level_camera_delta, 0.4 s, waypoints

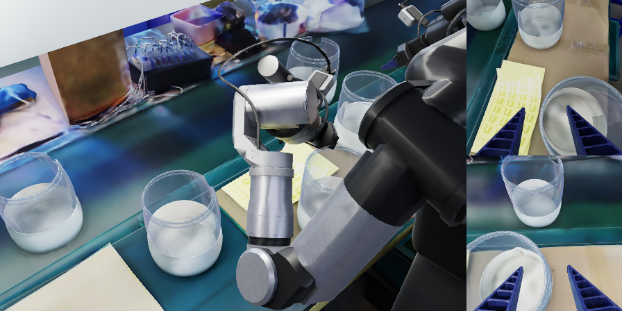R 419 615 1049, -45 69 57, 78 0 62, 54. L 180 609 733, 44 68 59, 80 -1 -59, 54. Camera 835, 0 67 74, 100 0 0

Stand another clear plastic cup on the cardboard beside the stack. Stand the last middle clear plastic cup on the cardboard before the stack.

R502487498501500501506 L496488497500499501506
